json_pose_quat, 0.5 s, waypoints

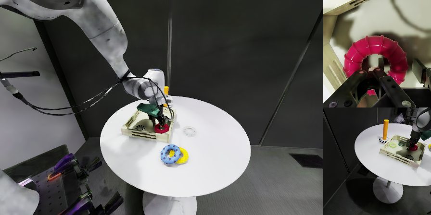R 604 43 20, 0 -1 -100, -15 99 -1, 48. Camera 215 -397 477, 61 63 -48, 72 -70 0
{"arm": {"position": [0.604, 0.043, 0.020], "rotation": [0.002, 0.078, -0.997, 0.003], "gripper": 0.048}}

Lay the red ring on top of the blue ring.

{"arm": {"position": [0.606, 0.041, 0.019], "rotation": [0.000, 0.081, -0.997, 0.000]}}
